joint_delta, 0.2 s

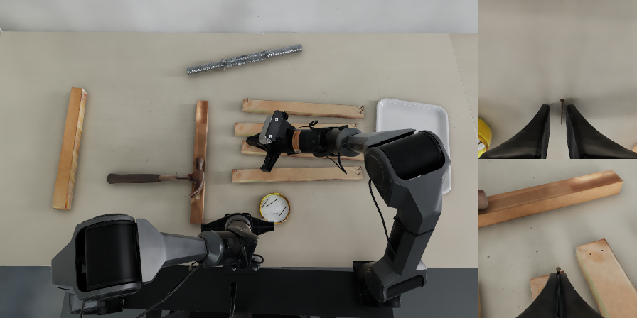R joints 19 119 -50 -72 -45 31, 345 -37 46, 26 78 -57, 94 -34 -3, 0. L joints -80 109 -51 40 38 68, 143 7 15, 37 3 -93, -2 100 2, 14. Camera 1 4 851, 34 -1 -94, -2 -100 0

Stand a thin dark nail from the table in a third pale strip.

R500508500504496486499 L501501503498498497501
